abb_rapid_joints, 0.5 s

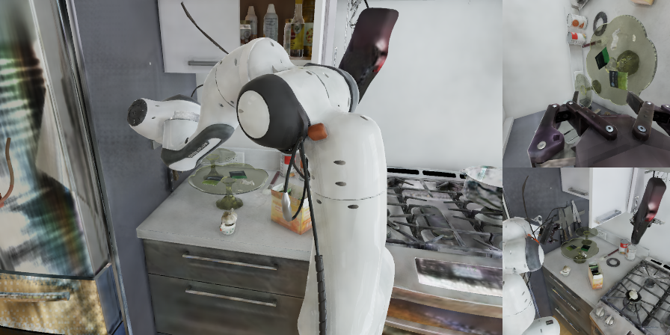R joints 44 7 -15 -108 -66 126 10, 670 200 277, 70 -48 -53, -44 30 -85, 85. Camera -383 252 631, 91 -19 -38, -21 -98 0
MoveAbsJ [43.8,7.3,-14.9,-108.1,-66.0,126.0,10.3], vmax, fine, tool0;
g_MoveTo 85.3;

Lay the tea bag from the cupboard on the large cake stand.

MoveAbsJ [43.8,7.5,-15.0,-107.8,-66.0,126.0,10.3], vmax, fine, tool0;
g_MoveTo 85.6;
